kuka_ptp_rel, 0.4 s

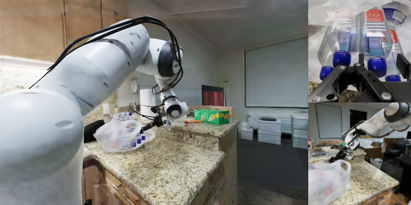R joints -13 44 28 -91 43 105 55, 576 308 101, -39 81 -44, 91 42 -3, 55. Camera -48 -280 319, 80 60 -4, 60 -80 -4

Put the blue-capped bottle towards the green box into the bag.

PTP_REL {A1 -0.12, A2 -0.13, A3 0.14, A4 -0.28, A5 0.03, A6 0.39, A7 -0.20}
GRIP(54.7)
